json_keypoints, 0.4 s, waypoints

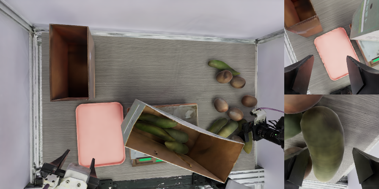R 246 -502 31, 12 6 -99, 28 -96 -2, 83. L 283 290 381, 71 -29 -64, -38 -93 0, 65. Camera 455 204 852, -1 -17 -99, 0 -99 17
{"right": {"points": [231.1, -508.4, 149.7, 231.1, -452.3, 31.9, 260.1, -550.8, 29.7]}, "left": {"points": [197.7, 325.2, 456.9, 267.4, 250.7, 380.7, 299.5, 329.4, 380.5]}}

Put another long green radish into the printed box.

{"right": {"points": [232.1, -503.3, 145.8, 232.5, -451.9, 27.4, 258.6, -543.3, 25.9]}, "left": {"points": [198.0, 325.3, 456.9, 267.5, 250.7, 380.7, 299.6, 329.4, 380.3]}}
